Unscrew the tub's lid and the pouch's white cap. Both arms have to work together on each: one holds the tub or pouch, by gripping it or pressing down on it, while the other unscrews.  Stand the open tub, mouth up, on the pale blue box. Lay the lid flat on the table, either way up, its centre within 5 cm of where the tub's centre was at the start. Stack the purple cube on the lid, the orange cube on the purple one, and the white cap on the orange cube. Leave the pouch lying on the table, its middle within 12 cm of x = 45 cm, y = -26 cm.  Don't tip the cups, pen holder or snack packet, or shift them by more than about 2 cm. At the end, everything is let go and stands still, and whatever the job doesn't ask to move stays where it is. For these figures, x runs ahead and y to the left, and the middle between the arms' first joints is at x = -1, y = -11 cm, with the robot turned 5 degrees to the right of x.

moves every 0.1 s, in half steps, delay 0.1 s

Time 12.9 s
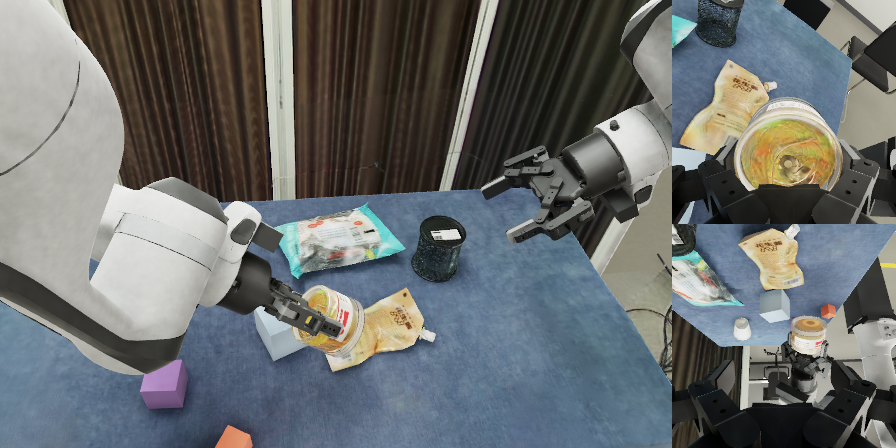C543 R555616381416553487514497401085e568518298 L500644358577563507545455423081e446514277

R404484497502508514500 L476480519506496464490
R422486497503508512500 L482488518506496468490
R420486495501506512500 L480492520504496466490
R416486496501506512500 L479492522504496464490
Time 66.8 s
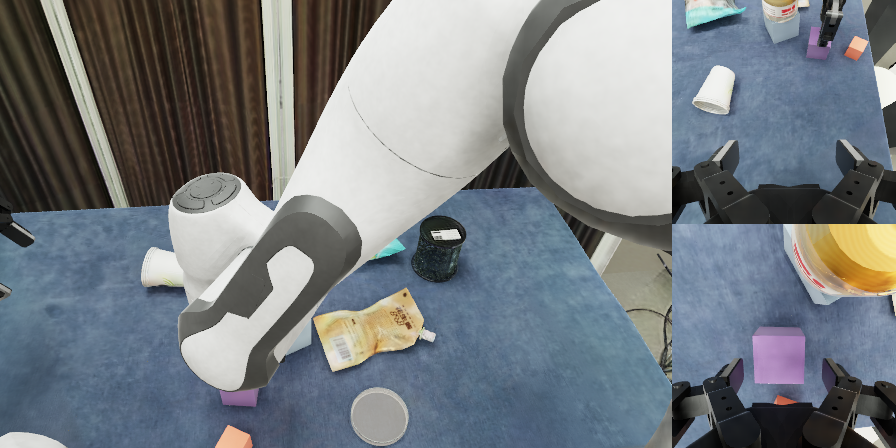C543 R469666351499600501600501496070e540523304 L400628363550586506511500401085e431513276

R483520508
R487522509
R489522507494500497500
R489522507494500497500
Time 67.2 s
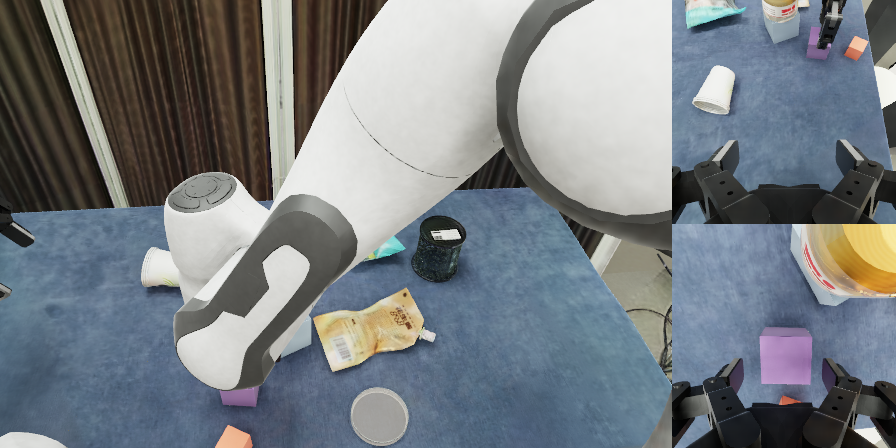C543 R468666351499600501600501496070e539524305 L400628363550586506511500401085e431513276

R489520507
R489518507
R491514505
R494508503
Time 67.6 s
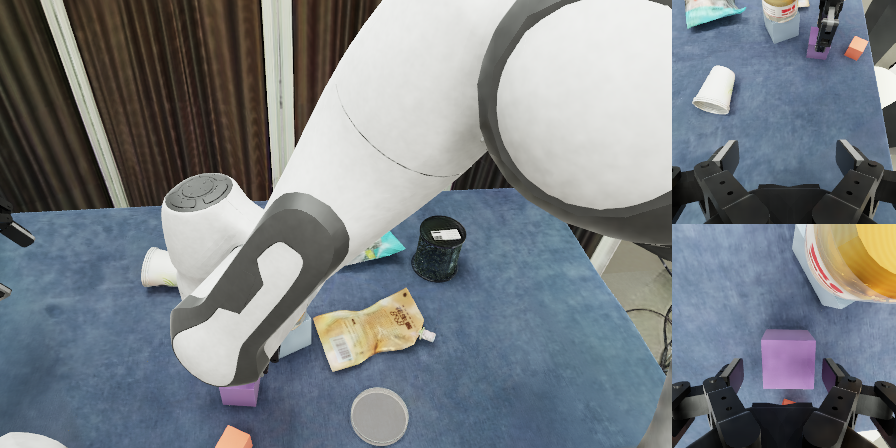C543 R467668351500600499600500496070e538525306 L400628363550586506511500401085e431513276

hold
R502496500
R504492498
R504492498
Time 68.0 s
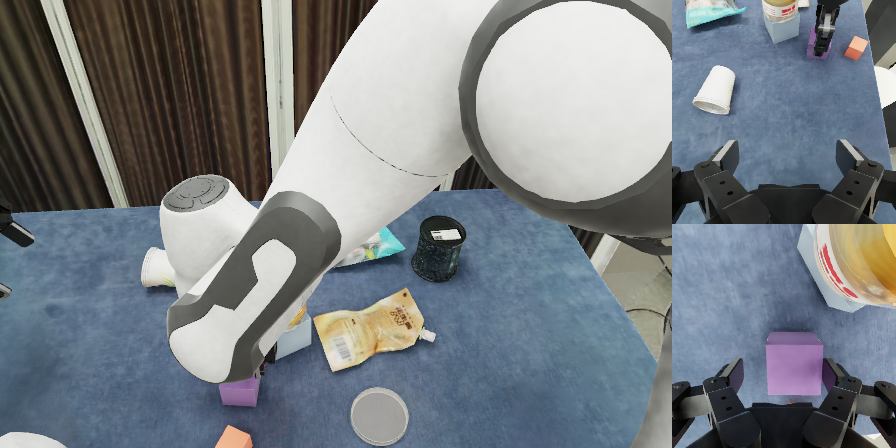C543 R466669352500600498600500496070e537526308 L400628363550586506511500401085e431513276

R504492498
R504492498
R504492498
R504492498
R504492498
R504494498
R506494497
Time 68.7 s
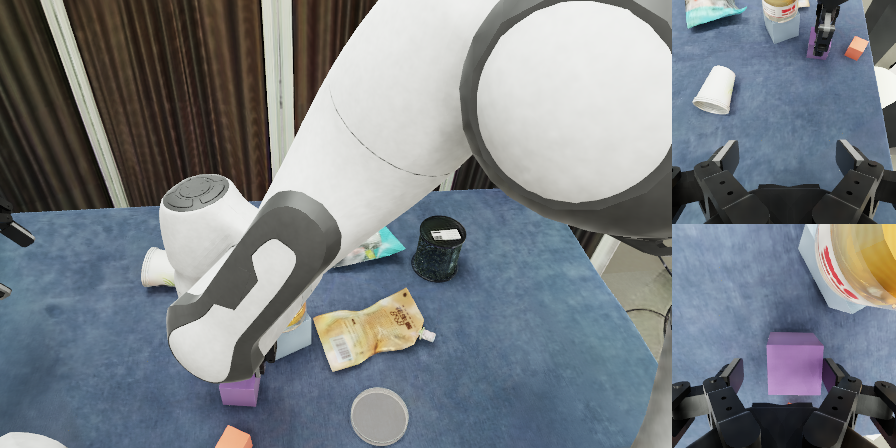C543 R466669352500600498600500496070e537526308 L400628363550586506511500401085e431513276

R506498497
R505500495
R502500496
hold
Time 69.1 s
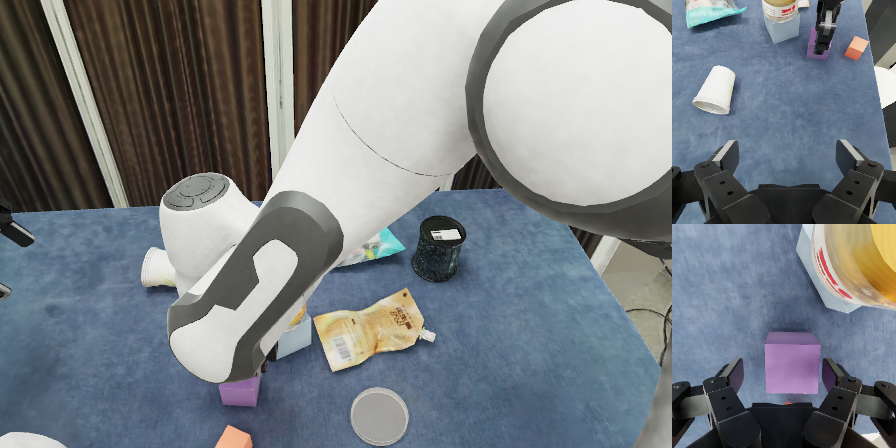C543 R467668352500600499600500497070e538526307 L400628363550586506511500401085e431513276

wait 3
R504514498
R508526499
R508528499
R506534503
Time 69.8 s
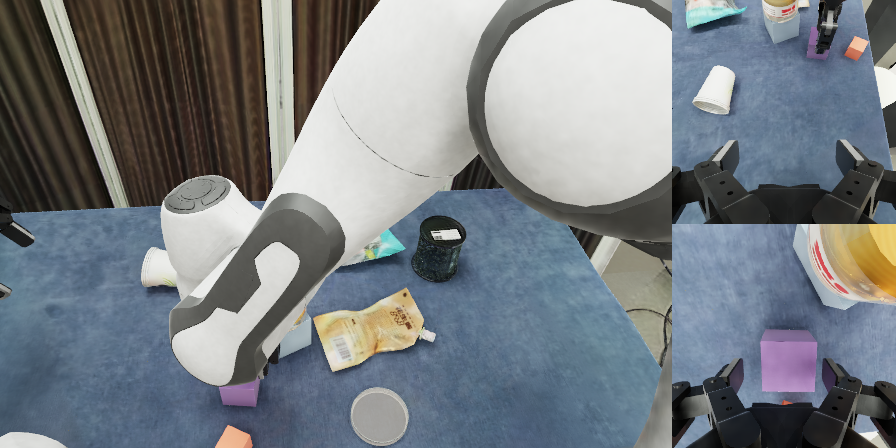C543 R468669351501600499600499497070e538526307 L400628363550586506511500401085e431513276

R500538504
R495540505
R491542505
R490544503
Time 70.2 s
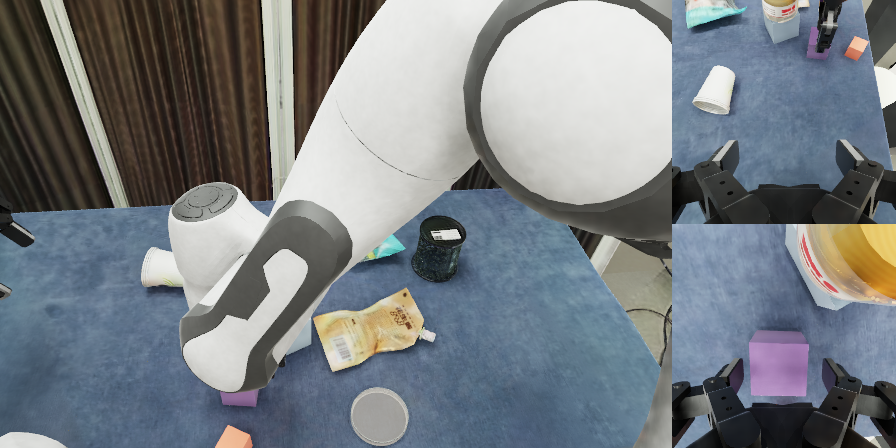C543 R470671351501600499600499498070e537526308 L400628363550586506511500401085e431513276

R488544503
R487538505
R487532505
R487522507
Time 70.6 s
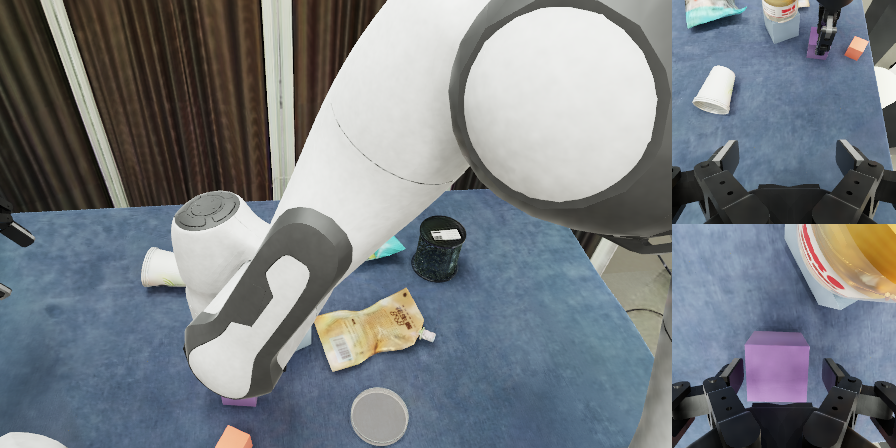C543 R470673351501600499600499498070e537527309 L400628363550586506511500401085e431513276

R485516508
R485516508502506502460
R485516508502506502460
R487516509502504502460
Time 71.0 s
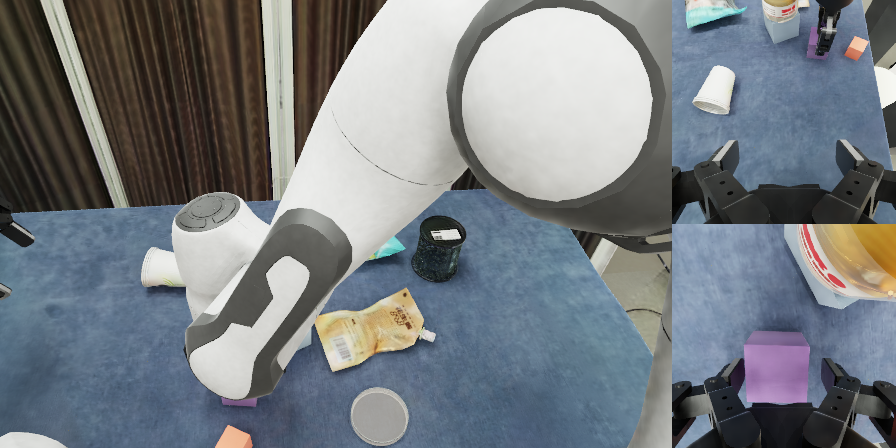C543 R470674350501600499600499498053e536527309 L400628363550586506511500401085e431513276

R489516509500504502460
R491516509500504502460
R491516509500504502460
R489514507500502502460
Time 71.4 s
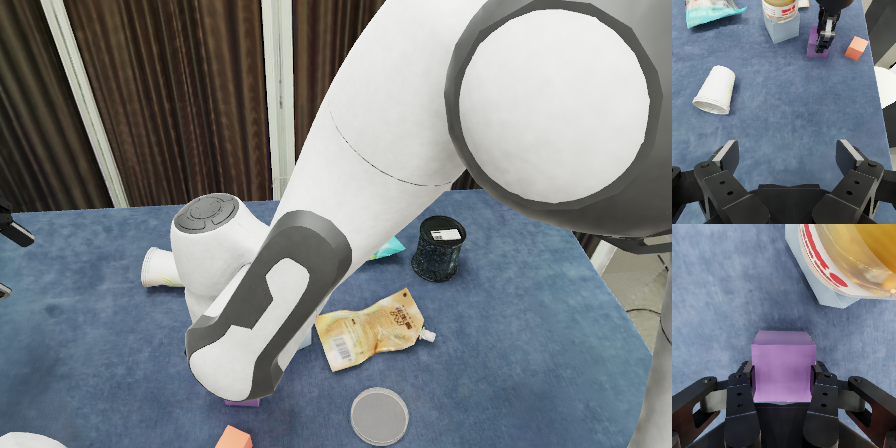C543 R469674351501600500600499497042e536527309 L400628363550586506511500401085e431513276

R489512505
R489512505
R489512505
R491512505
R491512505
R491512505
R491512505
R491512505
R491512505
R491512505
R491512505
R491512505
R491512505
R491512505
R491512505
R491512505
R491512505
R496478504
R500444502498502502490
R529436497498508502490
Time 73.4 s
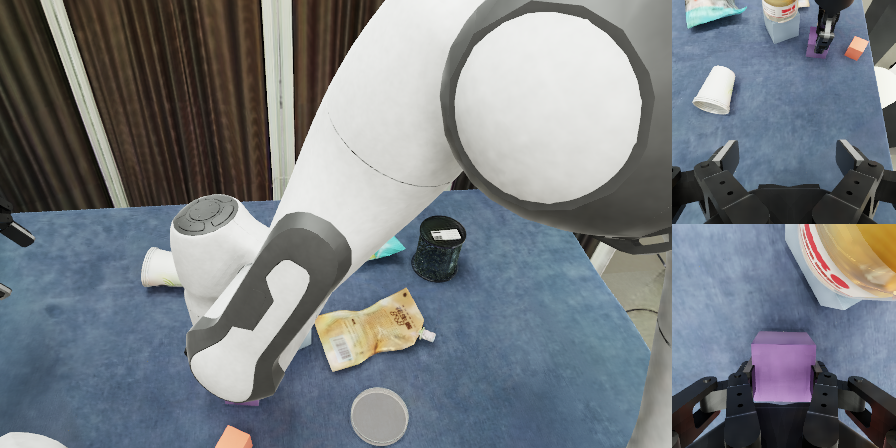C543 R469674351501600500600499496042e536527309 L400628363550586506511500401085e431513276

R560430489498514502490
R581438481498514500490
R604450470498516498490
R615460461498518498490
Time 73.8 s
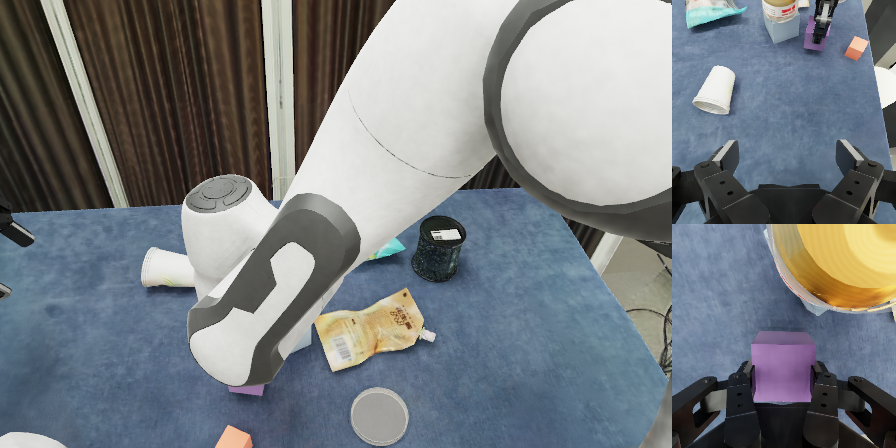C543 R473668353499600500599501489043e540524305 L400628363550586506511500401085e431513276

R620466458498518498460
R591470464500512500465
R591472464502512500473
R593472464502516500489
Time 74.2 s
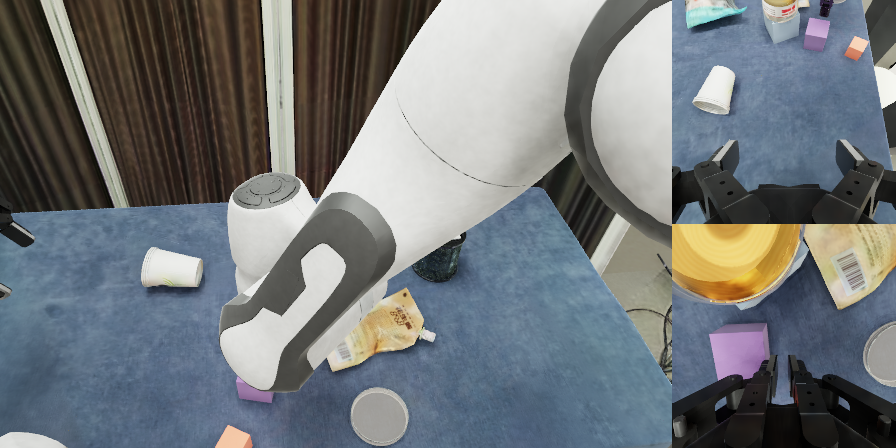C543 R486665350500600499598499481007e544519297 L400628363550586506511500401085e431513276

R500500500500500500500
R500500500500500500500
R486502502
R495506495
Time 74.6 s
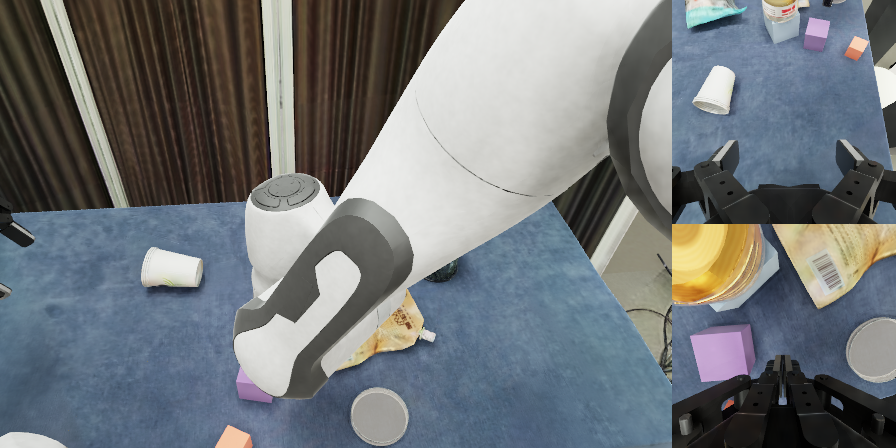C543 R490664349501600500598499478002e546518293 L400628363550586506511500401085e431513276

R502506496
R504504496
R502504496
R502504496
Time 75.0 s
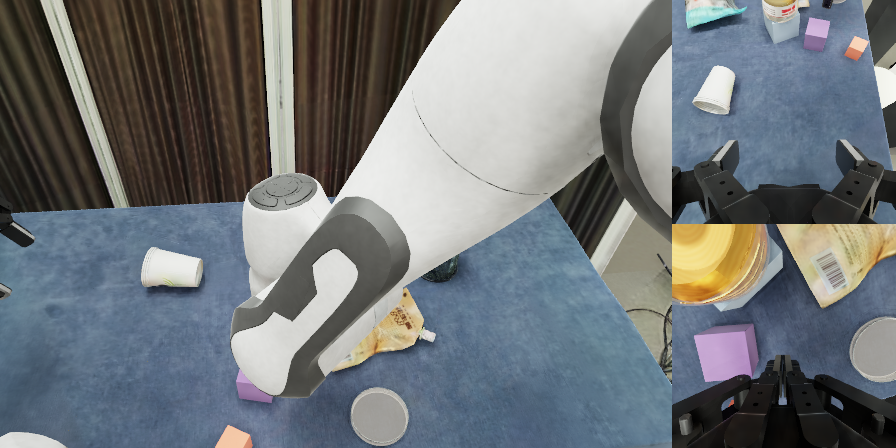C543 R489664349500600500598500478002e545518294 L400628363550586506511500401085e431513276

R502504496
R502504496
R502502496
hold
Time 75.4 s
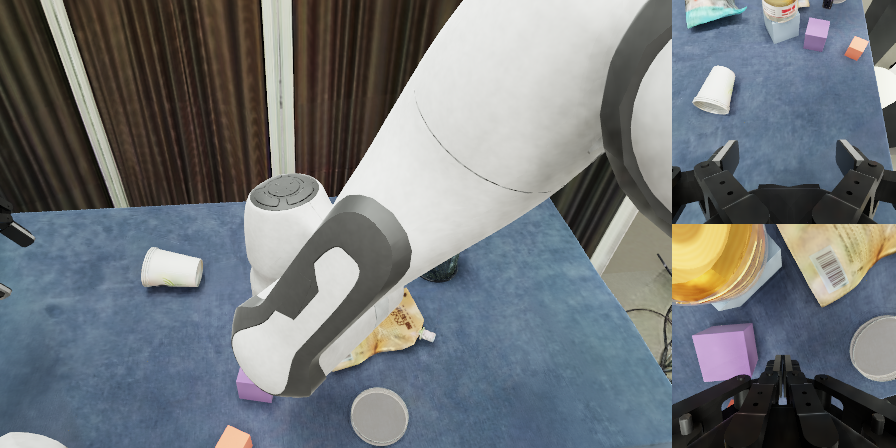C543 R489665349500600499597500478002e546518295 L400628363550586506511500401085e431513276

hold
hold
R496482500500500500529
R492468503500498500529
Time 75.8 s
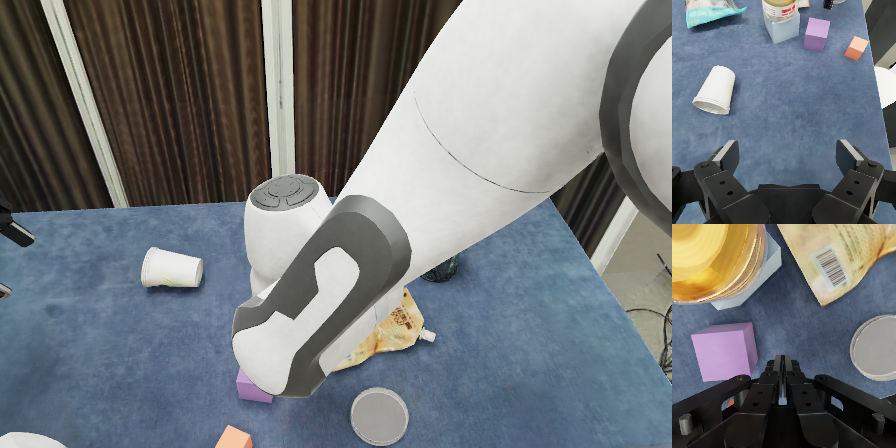C543 R489665349500600499597500478002e546518295 L400628363550586506511500401085e431513276

R477466507500496500540
R466466512500494500540
R458474513500494500540
R456482511500492500528
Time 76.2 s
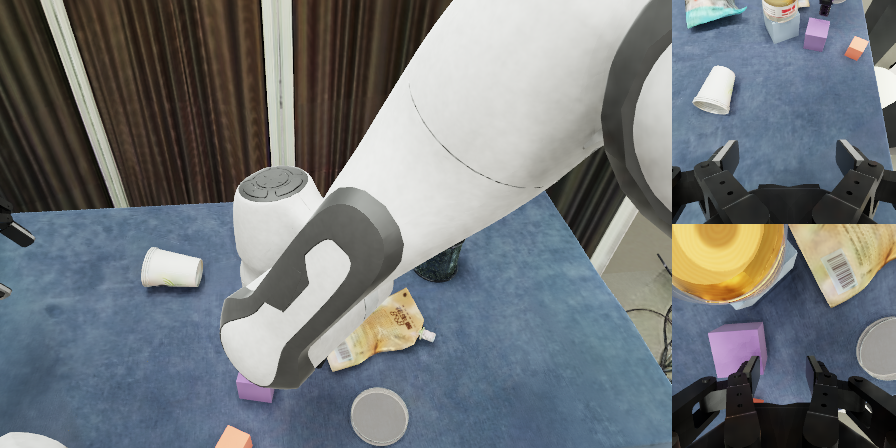C543 R486663350500600499598500479049e545518295 L400628363550586506511500401085e431513276

R459492509500492500515
R469500504500492498500
R473506503498494498500
R475508503498494498500
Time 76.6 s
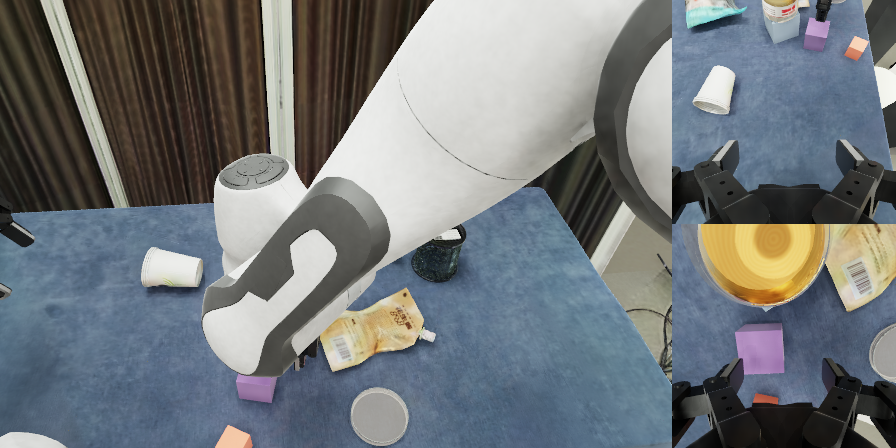C543 R481661352499600500598501483070e545519296 L400628363550586506511500401085e431513276

R475506505
R475506507
R477504507500496496500
R477504507
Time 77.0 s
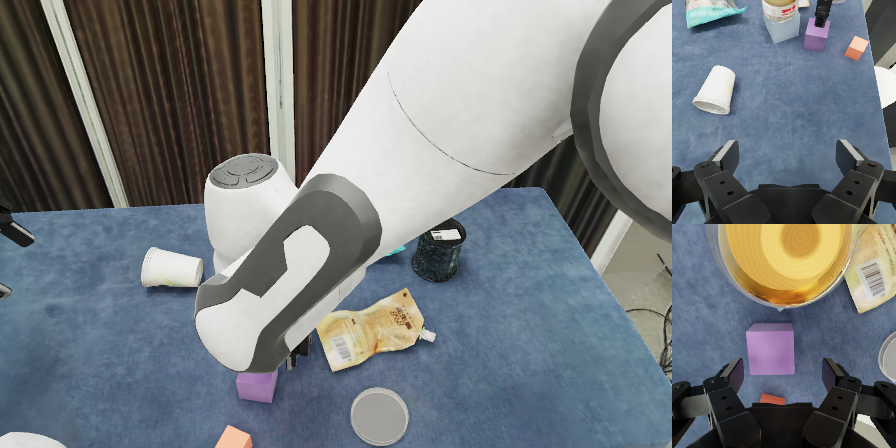C543 R478661352499600499599501485070e544520298 L400628363550586506511500401085e431513276

R481504506
R487502505
R494502503
hold
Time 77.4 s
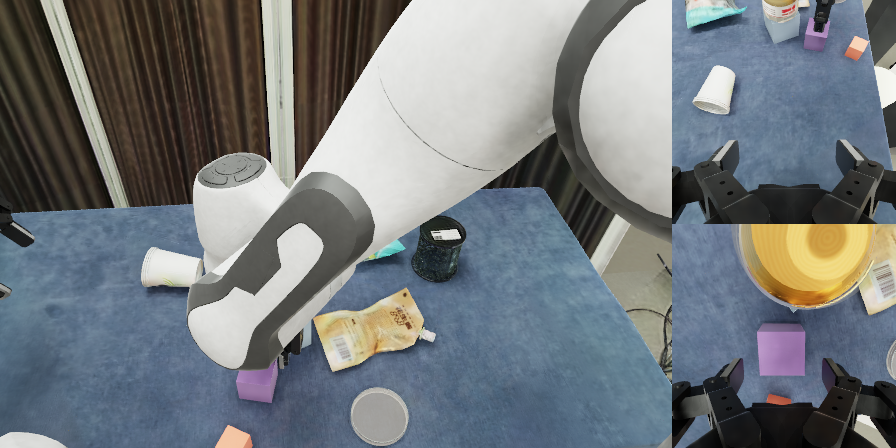C543 R475662353499600499599501486070e543521300 L400628363550586506511500401085e431513276

hold
hold
hold
hold
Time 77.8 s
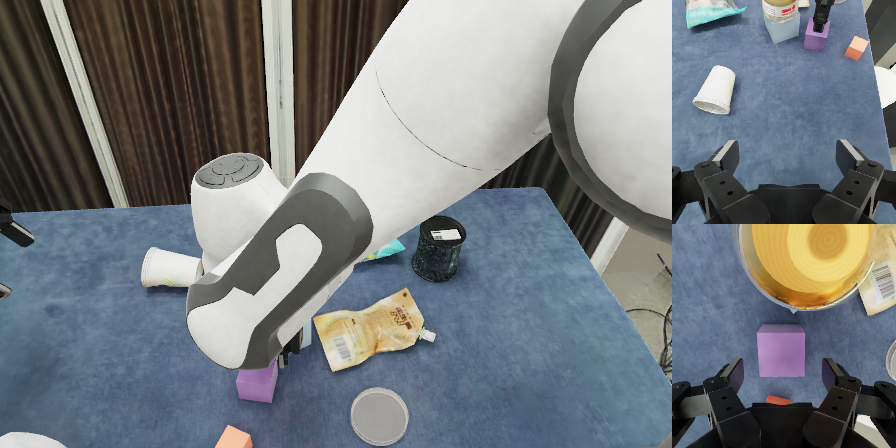C543 R475662353500600499599500486070e543521300 L400628363550586506511500401085e431513276

hold
hold
hold
hold
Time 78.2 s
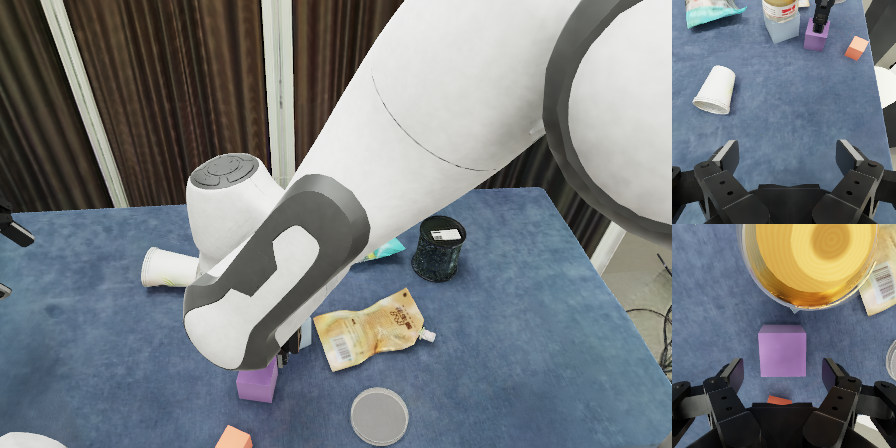C543 R475662353501600499599499486070e542521301 L400628363550586506511500401085e431513276

R500518500500498502500
R500536502502496500500
R498552502
R494560499
R492554499
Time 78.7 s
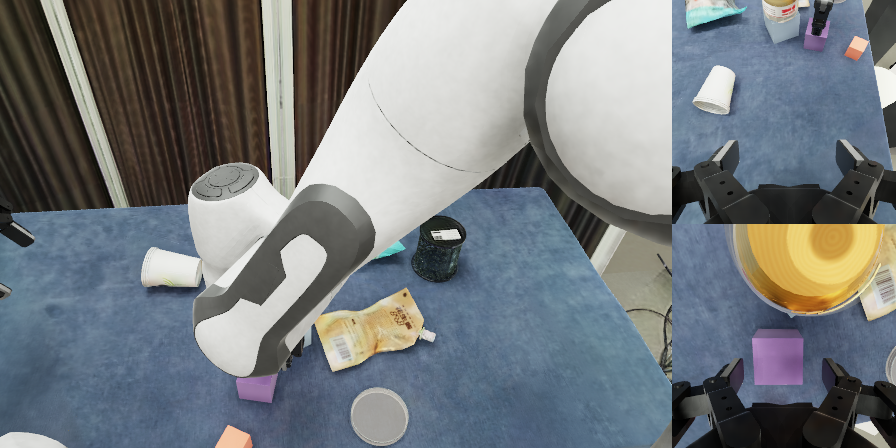C543 R476666353502600500599498487070e541522303 L400628363550586506511500401085e431513276

R490546501
R490534503
R490526503
R490520503
